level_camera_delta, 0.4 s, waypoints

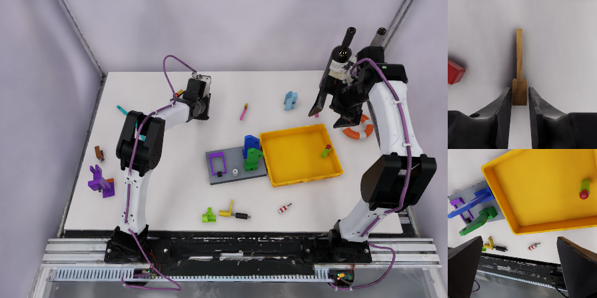R 283 737 519, -30 89 34, 89 39 -24, 84. L -108 948 694, 15 75 65, 98 -2 -20, 15. Camera 970, -2 87 49, 100 3 0

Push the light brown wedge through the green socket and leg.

R500500500 L625400439508499480485
